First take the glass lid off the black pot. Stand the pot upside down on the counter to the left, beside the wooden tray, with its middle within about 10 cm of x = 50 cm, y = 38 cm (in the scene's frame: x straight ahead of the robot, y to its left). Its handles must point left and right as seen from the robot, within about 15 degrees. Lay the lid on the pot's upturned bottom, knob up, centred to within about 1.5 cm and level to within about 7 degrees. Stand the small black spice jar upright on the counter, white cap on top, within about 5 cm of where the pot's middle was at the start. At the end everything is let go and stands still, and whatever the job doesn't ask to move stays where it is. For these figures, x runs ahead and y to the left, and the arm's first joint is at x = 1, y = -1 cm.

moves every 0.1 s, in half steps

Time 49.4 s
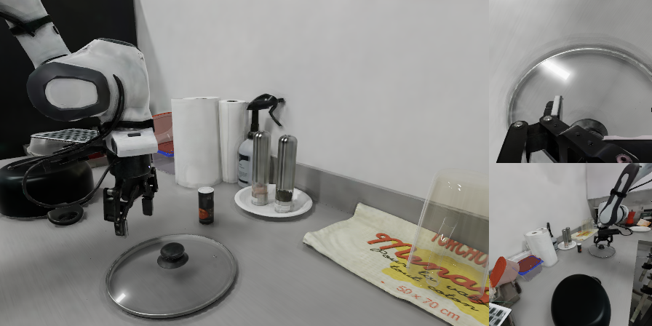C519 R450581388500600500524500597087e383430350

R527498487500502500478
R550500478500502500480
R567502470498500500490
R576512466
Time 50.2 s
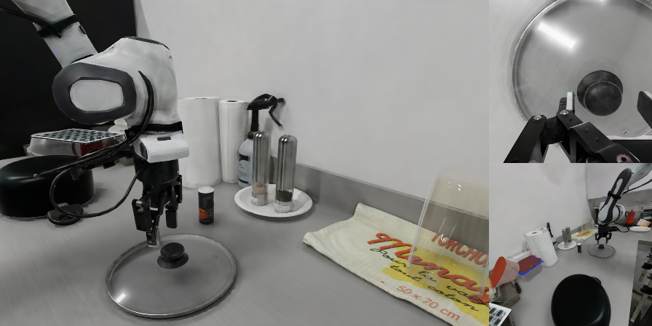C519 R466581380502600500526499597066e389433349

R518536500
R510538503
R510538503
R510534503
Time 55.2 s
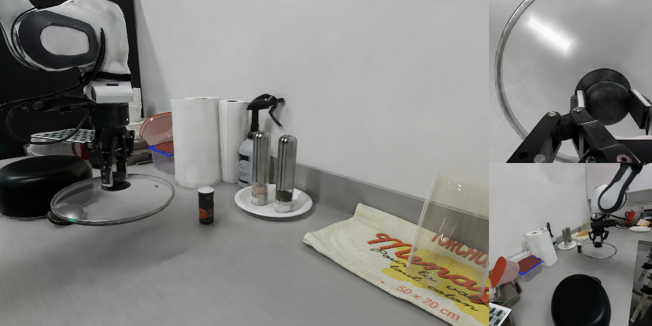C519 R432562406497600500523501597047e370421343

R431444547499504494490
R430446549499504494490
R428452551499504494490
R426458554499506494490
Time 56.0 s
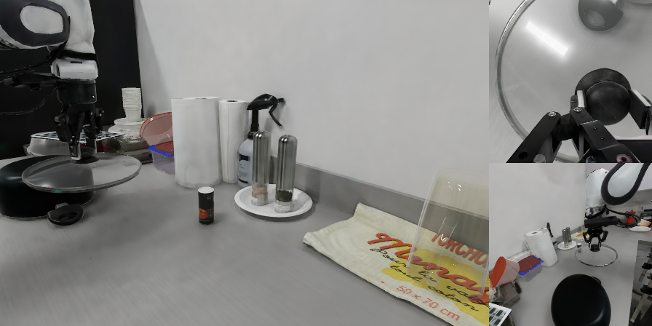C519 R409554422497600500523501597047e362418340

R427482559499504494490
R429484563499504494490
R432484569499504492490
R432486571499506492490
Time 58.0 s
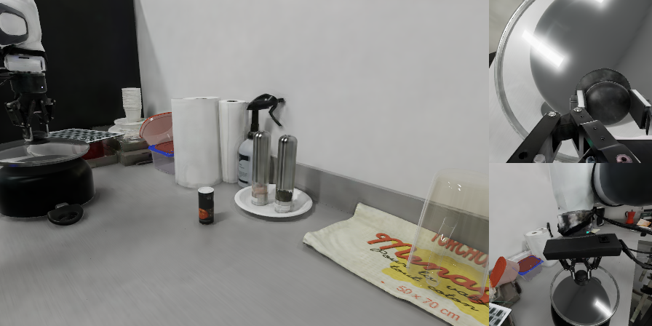C519 R363552454497600499522501597047e352423355

R486502536501506492490
R486500534501506492490
R490500531501504494490
R494500529501504494490
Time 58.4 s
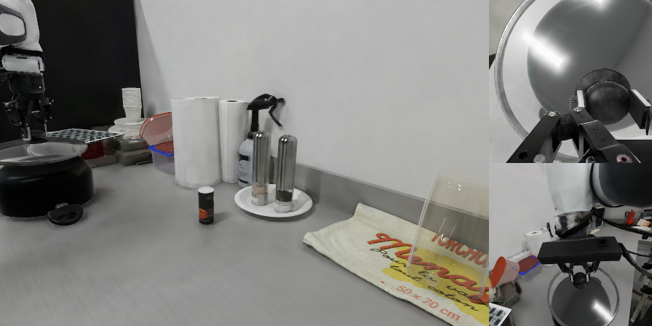C519 R361552456497600500522501597047e352424356

R497500527501504494490
R501500524501506494490
R501500522499506494490
R501500522499506494490
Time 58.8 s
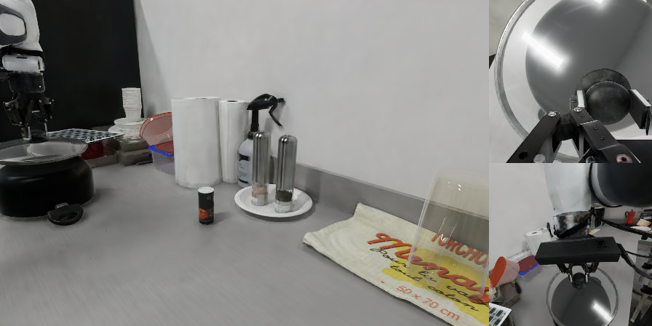C519 R361552457497600500523501597047e352424356

R500502520499504494490
R502502516
R503502508
R506502501
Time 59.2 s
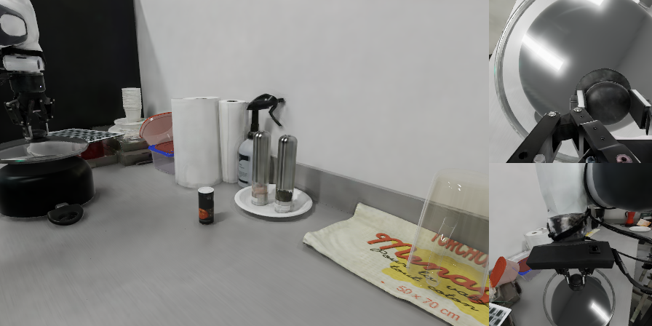C519 R360552459500600499525501597047e351426358

R506500497
R503498496
R501498496
R500498496
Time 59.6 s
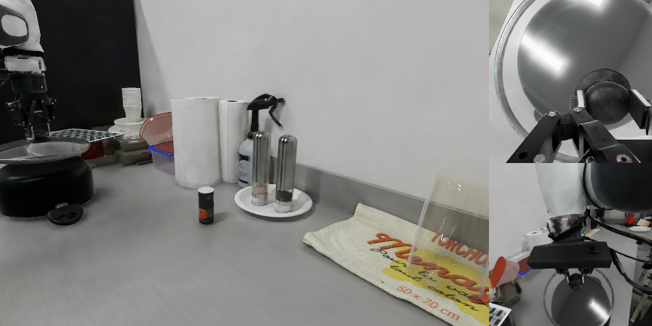C519 R361553459500600499525501597047e351426358

R498498496
R498498496
R498498496
R500498496
R500498496
R500498496
R500510496
R501524496
R501540496
R502552500
R502556504
R503554508
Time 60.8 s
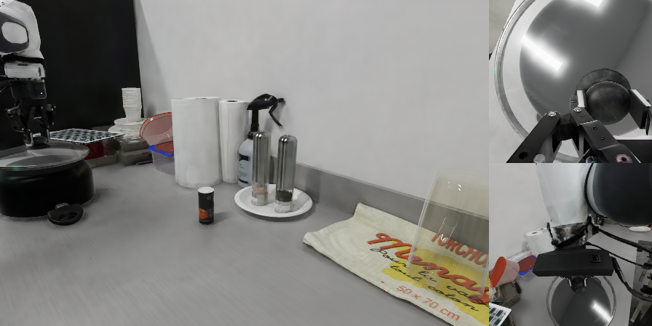C519 R361558458500600497525502597047e351427360

R501548510
R501540510
R501536510
R501528510
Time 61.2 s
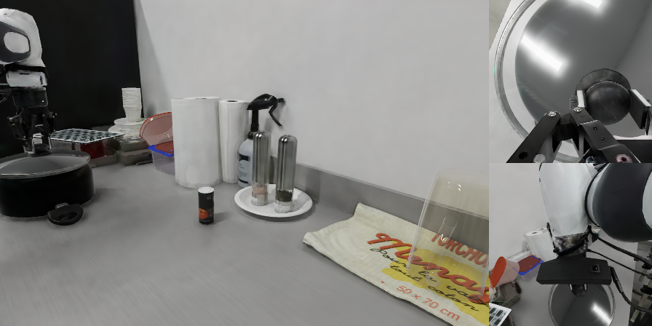C519 R361562458500600497525503597047e351429363

R501528510
R501528510
R501524508
R501522508
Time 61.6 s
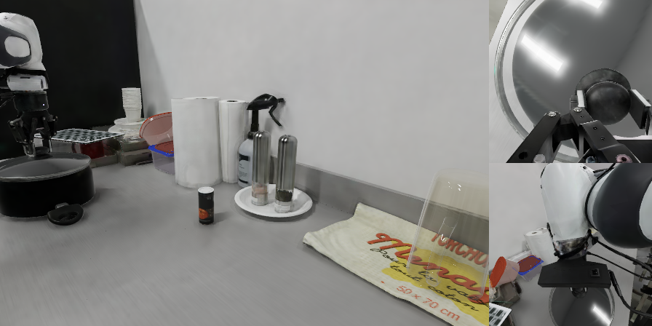C519 R361564458501600497525502597047e351430364

R501520508
R501516508
R501514508
R501512508
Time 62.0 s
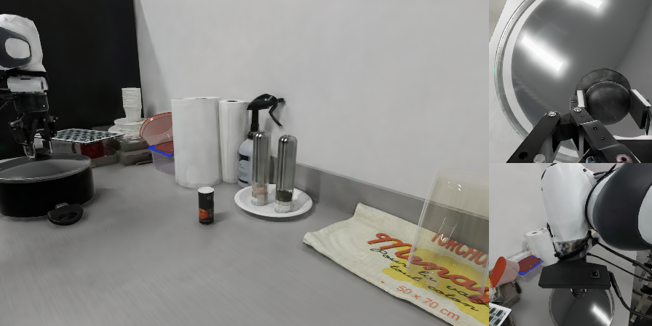C519 R361565458501600498525502597047e351430364

R501512508
R501512506
R500510504
R500506500
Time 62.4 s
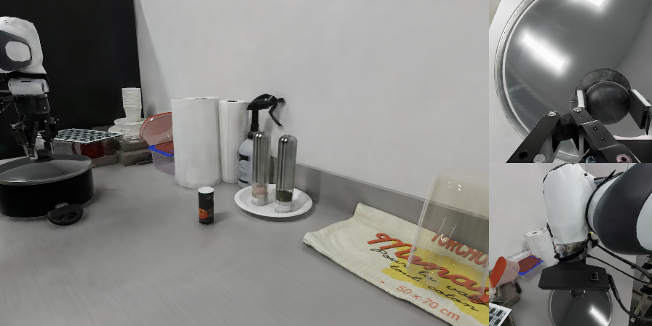C519 R361566459501600499525501597047e351431365

hold
hold
R500502500502500502530
R498502500502500502530
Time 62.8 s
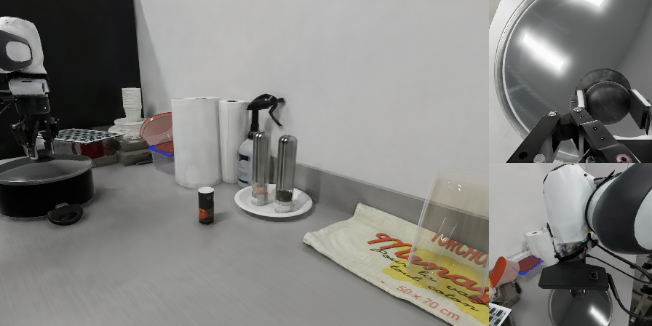C519 R361566459500600500525500597050e351431365

R498502498502498500530
R495502495498498500523
R495480491498500500514
R495456493498500500506
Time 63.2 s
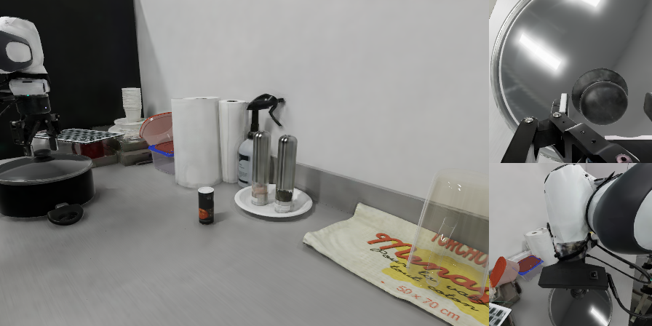C519 R361566460500600501525499597077e351430364

R525438487
R552424477
R578442466
R594466460
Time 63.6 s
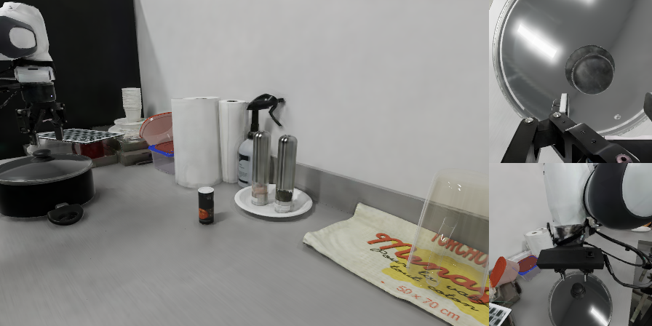C519 R368558460500600503525497597077e353427361

R599490455494500501500
R570502463494500501500
R567506468494500501500
R567504472
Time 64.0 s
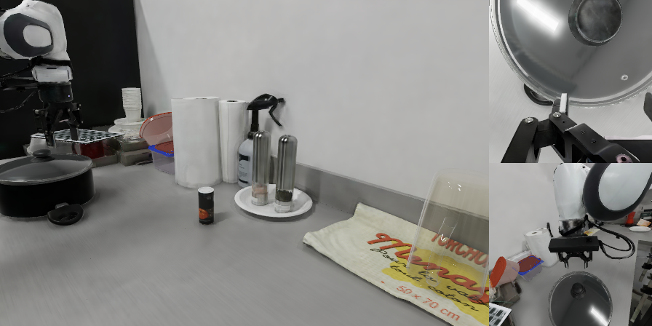C519 R381558455500600502525498597077e357427359

R579504472
R566504476
R572506477
R574508477
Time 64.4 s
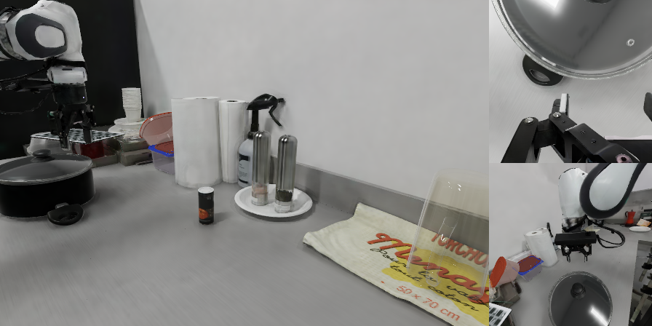C519 R391558452500600501525499597077e360427358

R584510478
R568510481
R573512485
R577514486
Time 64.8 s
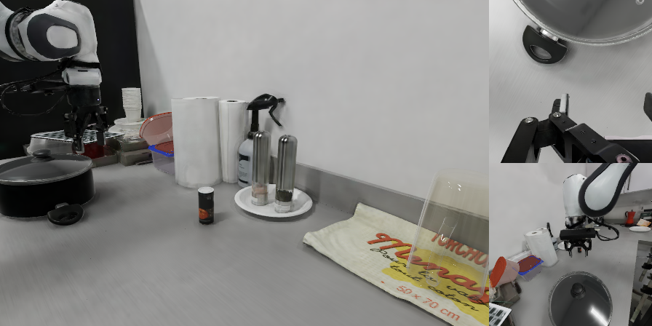C519 R403558448499600501525499597077e364427357

R587516487
R574514495
R580514496
R582514498
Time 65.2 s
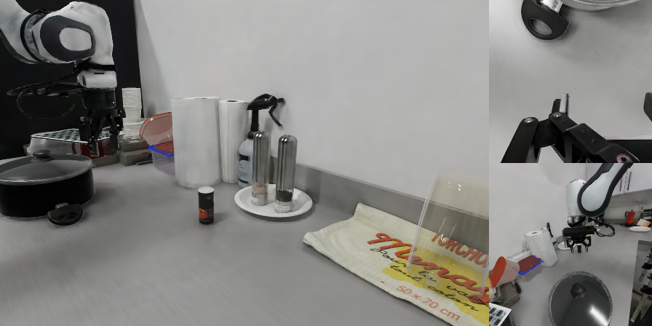C519 R414560444499600501525499597077e367428357

R592516497
R576514499
R580516496
R584516496
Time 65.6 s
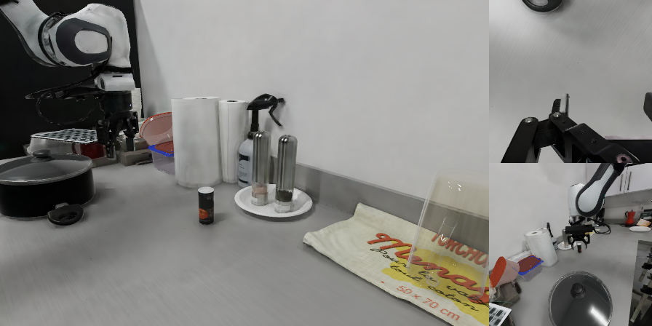C519 R425561442500600502525498597077e371430358

R594516492
R576514495
R580514492494500501500
R580514492494500501500
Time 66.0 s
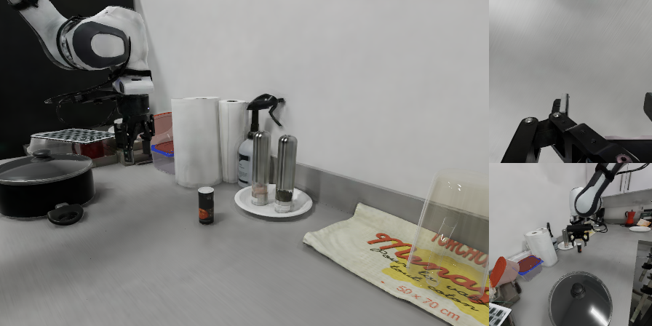C519 R437562440501600503525497597077e376432359

R590514491494500501500
R574514493494500501500
R578514492492500503500
R582516492492498503500
